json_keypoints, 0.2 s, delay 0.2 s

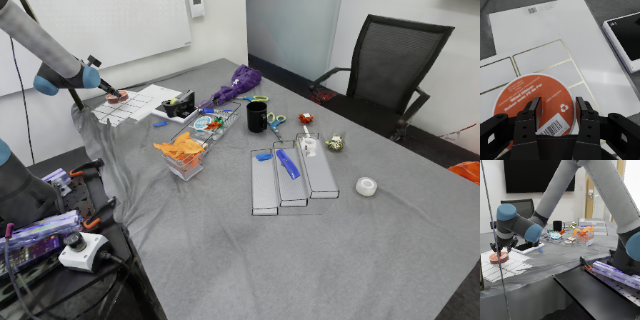R 390 487 87, 58 0 -81, 7 -100 5, 37. Camera 264 -727 611, 40 62 -67, 81 -58 -6
{"arm": {"points": [320.2, 486.7, 184.9, 387.8, 515.2, 85.8, 392.0, 458.6, 88.7]}}

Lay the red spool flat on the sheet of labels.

{"arm": {"points": [322.1, 485.6, 149.3, 391.0, 496.1, 51.1, 392.5, 475.7, 52.0]}}
